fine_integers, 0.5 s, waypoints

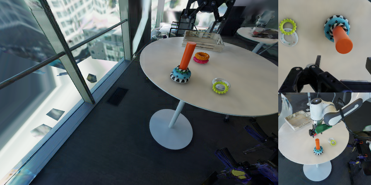R 641 -11 243, 4 -5 -100, 87 50 0, 82. Camera 356 454 378, 59 -37 -72, -52 -85 1
64114,-1094,24309,15474,26682,-430,8188

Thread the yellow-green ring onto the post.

49990,-5028,17422,16709,25014,-1397,8169
